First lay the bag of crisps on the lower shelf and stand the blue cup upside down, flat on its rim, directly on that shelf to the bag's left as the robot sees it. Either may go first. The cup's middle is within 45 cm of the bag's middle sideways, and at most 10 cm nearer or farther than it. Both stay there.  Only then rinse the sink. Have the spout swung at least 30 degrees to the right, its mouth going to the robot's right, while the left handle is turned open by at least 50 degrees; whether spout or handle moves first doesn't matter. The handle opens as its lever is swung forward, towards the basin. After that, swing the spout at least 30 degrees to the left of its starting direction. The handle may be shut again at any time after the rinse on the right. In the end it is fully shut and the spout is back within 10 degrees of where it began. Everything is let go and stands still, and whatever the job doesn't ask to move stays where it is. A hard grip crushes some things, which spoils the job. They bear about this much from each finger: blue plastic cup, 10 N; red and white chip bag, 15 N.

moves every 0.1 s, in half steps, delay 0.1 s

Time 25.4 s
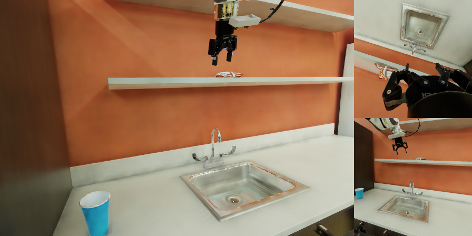C508 R547475436507592538425530441083e591435304

R440608353485446434500
R441608359489440432500
R443606365491438431500
R441606371496436432500
R440604376497434433500
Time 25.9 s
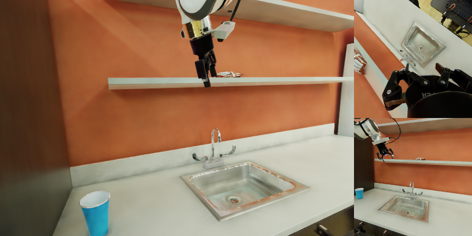C508 R532493412531587538464548420083e591435296

R438602382501434436500
R436600388502432437500
R432598397505432436500
R424598404507430438500
R417602411508430439500
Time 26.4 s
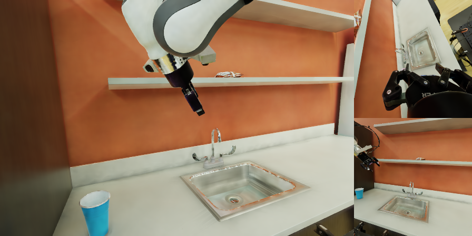C508 R514514386543567560527554420083e587436294

R409604418509430442500
R404604424510430443500
R398604429512428444500
R392606434515428446500
R387606438515428449500
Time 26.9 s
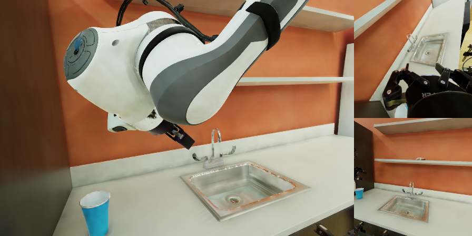C508 R495533370528546584577542452083e576437299

R382610444517428450500
R377612448516428452500
R370618453516430455500
R365622457517432458500
R360628461516440462500
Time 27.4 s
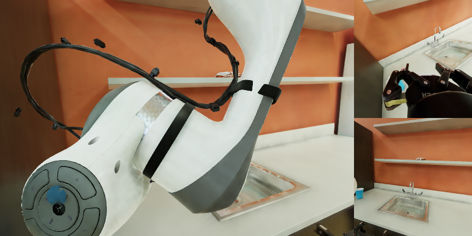C508 R472552359491530595598521502083e557444310

R356634465515448466500
R357644478511460471500
R360652488511468476500
R378654506509480482500
R396652522506488485500
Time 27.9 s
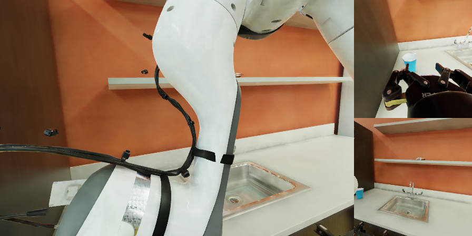C508 R447574352465527590594506534083e537460320

R426634539507496488500
R449614549504500491500
R467584545505502494500
R478558536505504494500
R486534522504502495500
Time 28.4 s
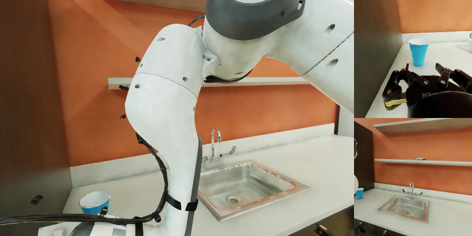C508 R438594357464527589593502536083e525476325

R489518514504502495500
R493510510505500496500
R496508509505500496500
R497508510504500495500
R499510512504500495500
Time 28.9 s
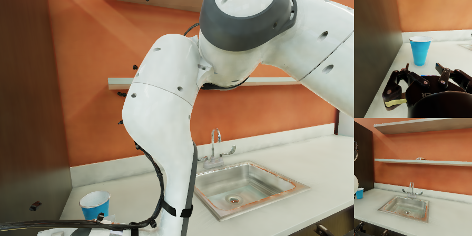C508 R436595358464527590593502536083e524479325

R500510510
R501508506
R499506502
hold
hold
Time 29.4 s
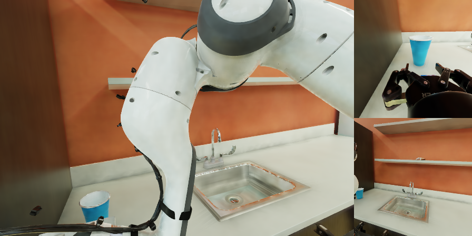C508 R436596359465526590593500536083e523480325

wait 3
R500500507
R496500515
R489498539
R480496557
R473496577
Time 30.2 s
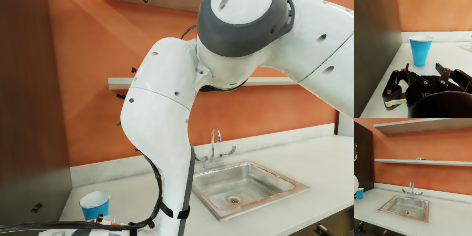C508 R435596363465526590593500536083e523480326

R466498589
R470502585
R472506574
R479508552
R484510535
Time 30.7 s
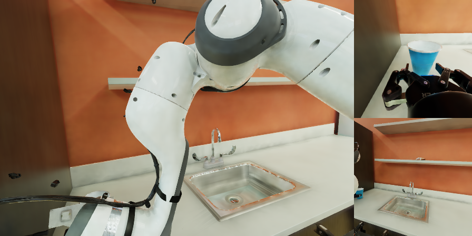C508 R430594377465526590593500536083e524481329

R490510517
R494508508
R496506505
R498506503
R498504503
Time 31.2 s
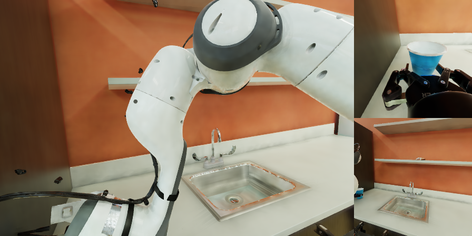C508 R429595379465526590593500536083e524483330

R498506503
R499506504
R499504504
hold
hold
hold
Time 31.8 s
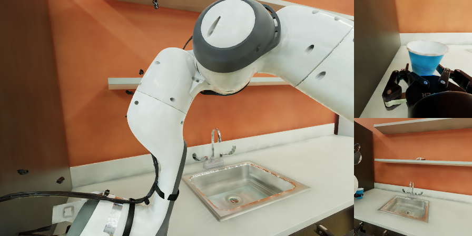C508 R429596380465526590593500536083e524483331

R501500496
hold
hold
hold
hold
R502498501503502500486
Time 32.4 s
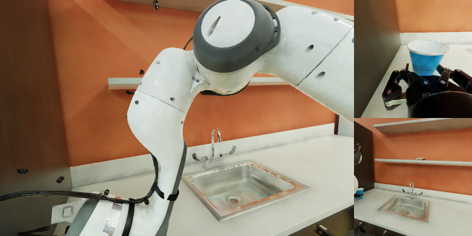C508 R428596379465527590593500536083e524483331

R502498501503502500486
R502498501502502501489
hold
R502492501
R500486500
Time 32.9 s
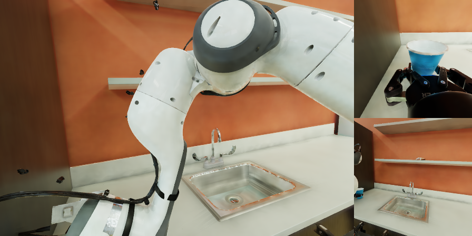C508 R429596380465526590593500536069e524483331

R501470498
R501454498
R503430500
R507410500
R514416501
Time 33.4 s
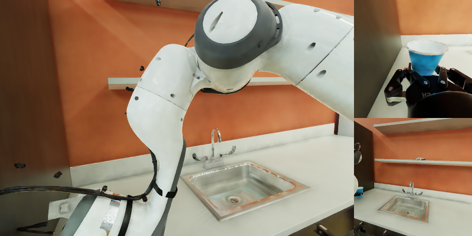C508 R426589380465524590593501536069e525481331

R521430496
R525456494495500496500
R525478494495500496500
R525490494495500496500
R524494495495500496500
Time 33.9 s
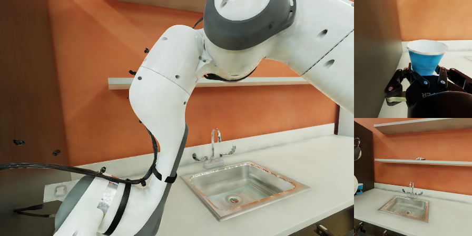C508 R426581380465523591593501536069e528475330

R521494496495500496500
R519492494495502496500
R515490496
R511490498
R506494499
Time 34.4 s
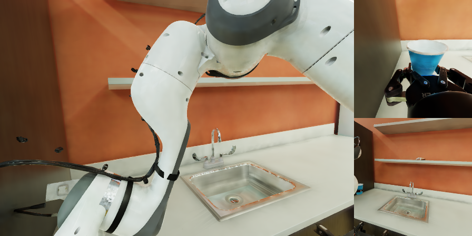C508 R428581379466526590593500536069e529474329

hold
R502504501
R500504503
R498504503
R496504502
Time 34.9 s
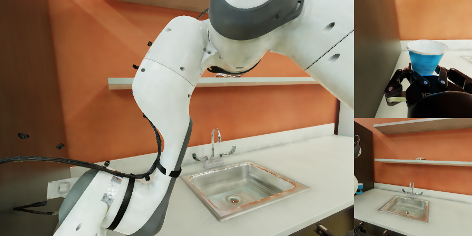C508 R429580379466526590593500536069e529472329

R496502502
R496502499
R496502499
R496502499
R496502499
R503488502
R509476504
R533436512498500506500
R556400519497502510500
R584362528494508525500
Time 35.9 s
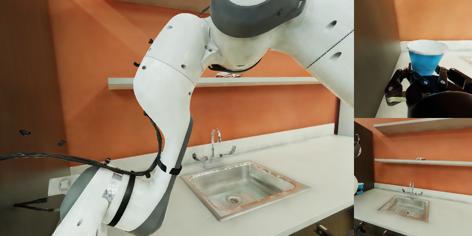C508 R430576381466526590594501535069e533468328

R605338530492512541500
R615336530489516559500
R620342527486518569500
R615360523484520578500
R609374524485520584500
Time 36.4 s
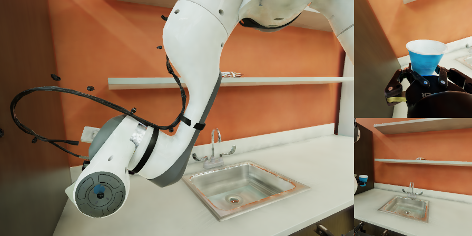C508 R445548389468520592591535524069e549451322

R602386524486520586500
R598394526487520588500
R594396528489518589500
R593396529489518589500
R593396532490516590500
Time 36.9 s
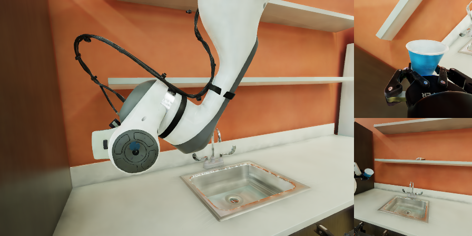C508 R460528396472511595560580508069e565441314

R595396536490514590500
R597396540492512591500
R596396542492512591500
R595396543495510591500
R594396545498508590500
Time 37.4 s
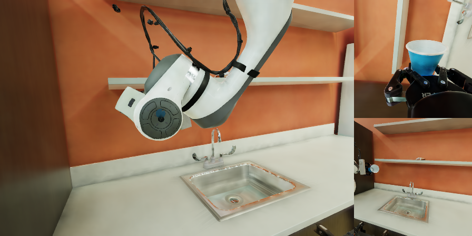C508 R475509405479504598506600497069e578437305

R594398548500506590500
R593400549503504590500
R592402551503502590500
R591402552503502590500
R589402554506500589500
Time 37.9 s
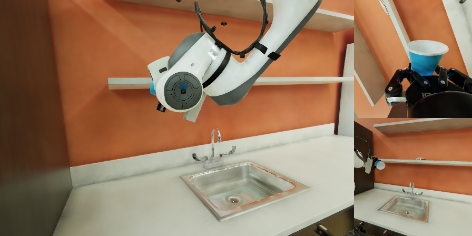C508 R492491416486495599449586497069e588435297

R588402556507500588500
R589404558507498588500
R588406563510498587500
R588398576510498584500
R587394587511496583500
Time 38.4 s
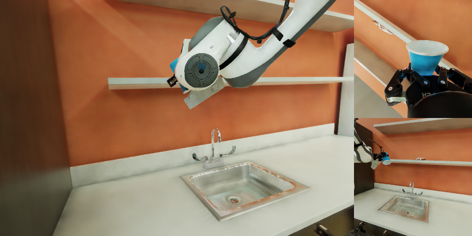C508 R510474428495487599410543501069e596436294

R587390604512496571500
R586390619512496561500
R574404632511496543500
R560420647509496529500
R532452658506496515500
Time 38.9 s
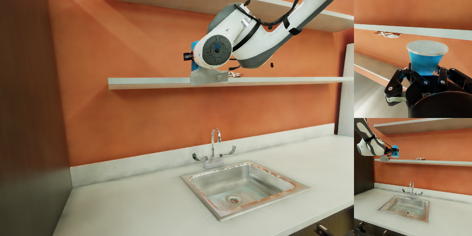C508 R527456445501482598400506502069e598436296

R506480669505496504500
R486504666504496498500
R474518663504496495500
R471526646504496495500
R473528630504496495500
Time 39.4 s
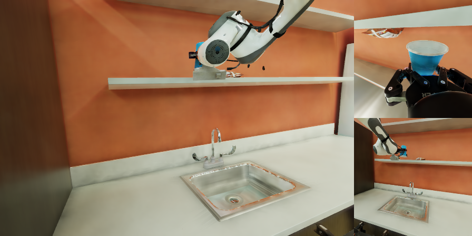C508 R532453473502481598400500502069e589436312

R478534600504496495500
R483536577505496496500
R483530552505496496500
R487522535505496496500
R489510524505496496500
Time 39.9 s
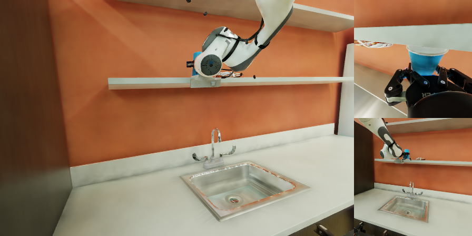C508 R530460484502482598400501502069e582439323

R491502518505496496500
R494498515505496496500
R494498515505498496500
R492500514505498496500
R492500514505498496500
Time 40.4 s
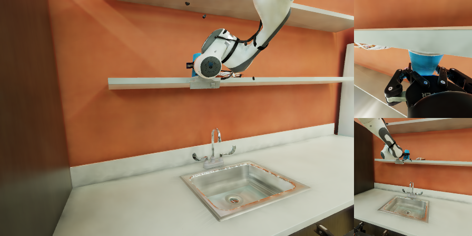C508 R530460485501481598400501501069e581439324

R493500512
R496500509
R496498505
R497498500
R497496498
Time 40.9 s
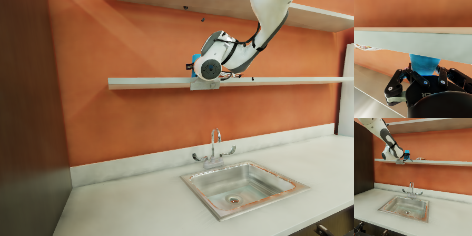C508 R530461487500480598400502501069e580440326

R498498496
hold
hold
R504500498
R504500498
hold
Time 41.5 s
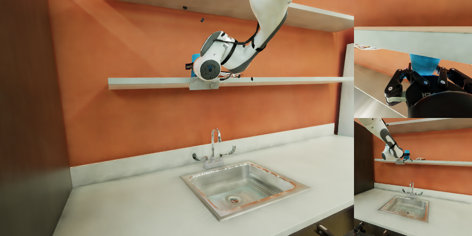C508 R529460487500479598400502501069e580440326

hold
hold
hold
R500500497500500500514
R500500497500500500514
R500500497500500500511
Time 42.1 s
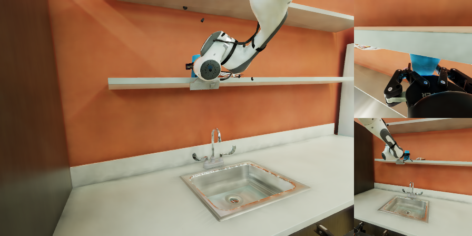C508 R529460487500479598400502501077e580440326

hold
hold
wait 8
R501502486
R502502474
R501502441
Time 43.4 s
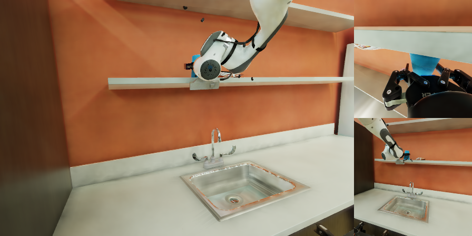C508 R529460486500479598400502501083e581439324

R503500412
R502506370
R506512338497502500500
R509540324490508503500
R514566324486512505500
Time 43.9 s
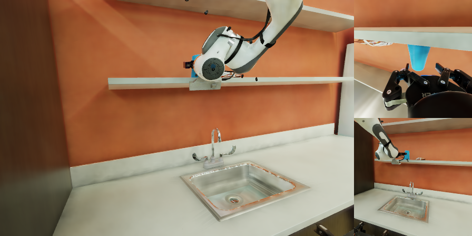C508 R527461470499478598400501499083e586437314

R516606348477520510500
R515636372472528514500
R513662412461534519466
R507678443456538519466
R498684476448540519469
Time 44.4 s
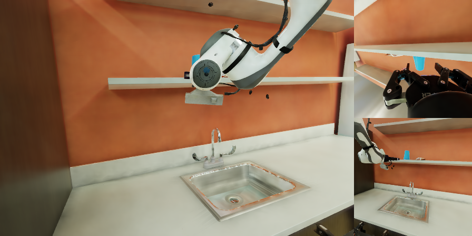C508 R529486442516498599402490516070e591435302

R488688499446540519479
R474692521443538520489
R461690539440538520500
R446686559437536521500
R432684574436534522500
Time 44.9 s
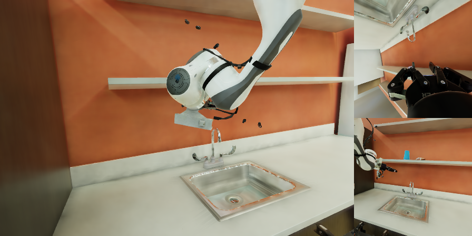C508 R529521440538535586411487544049e580438314

R418678596435530524500
R414674616435528524500
R415668631442524521500
R416666640449520522500
R431660636462514517500
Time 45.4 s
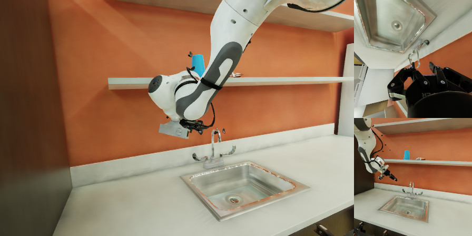C508 R520547451545565561422496562049e565448335

R445652628473508513500
R466630607484504511500
R480608590491500508500
R489574569495498506500
R492548554495498506500
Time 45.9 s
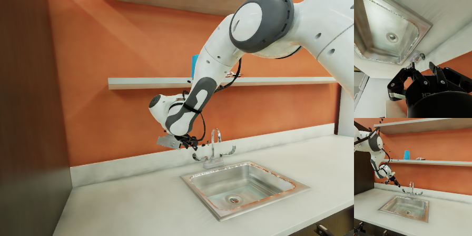C508 R517573468545575548426501567049e555466354

R487524540496498505500
R485512531498498506500
R482510524498496506500
R483510520496496505500
R484512518496498505500
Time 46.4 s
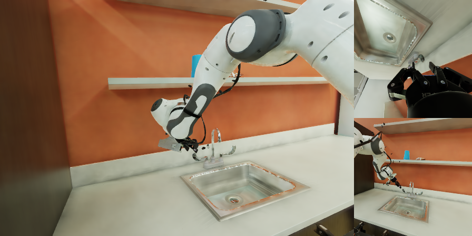C508 R517575471545575548426501567049e555470357

R487512518
R488510516
R492508514
R494506508
R496502502
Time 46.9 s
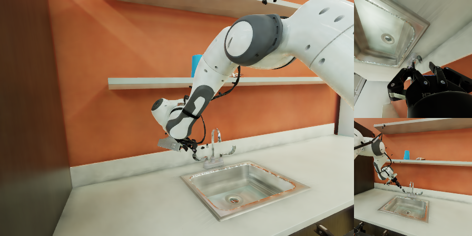C508 R516576473543577548425500567049e554472358

hold
R500496497
R501496496
R502496497
R502498497
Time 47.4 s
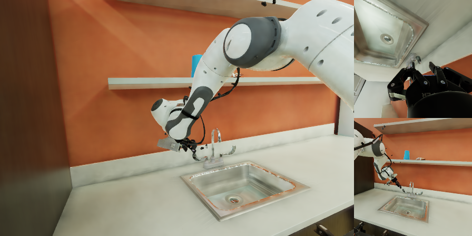C508 R515576473543577548425500566049e554472358

R502498497
R502498497
R502498497
R504498495
R507506500
R511514506
R522536517
R529556529
R531566535
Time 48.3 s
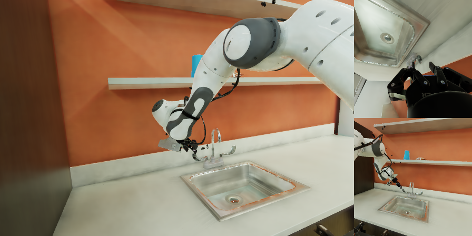C508 R517578474544576548426501567049e554473359

R529568539
R518552536
R509538532
R503520522503494502500
R500512513503490502500
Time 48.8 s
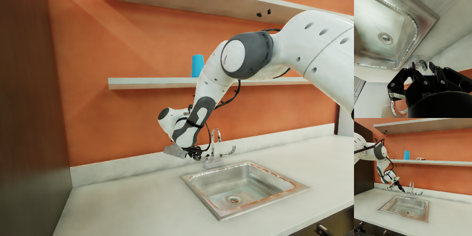C508 R522587478544577547426501567049e554478362

R509506502499480504482
R518506489496472505482
R534504475491464506486
R546496462487458508495
R552490454484452508500
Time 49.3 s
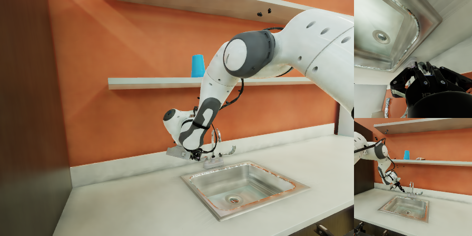C508 R523590479533580551416500555031e558475363

R558488449484450508500
R561488448484450505500
R560490450482452504500
R553490455482454504500
R547492460485456504500
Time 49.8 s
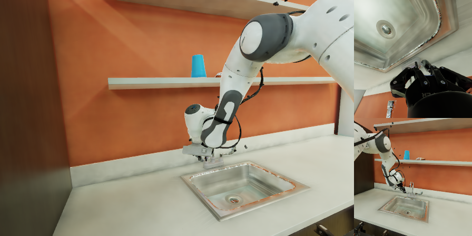C508 R533589475515586549404501528031e570467362

R542492467485460504500
R539492471485462504500
R534492478485466504500
R532492481488470503500
R525492484493480502500
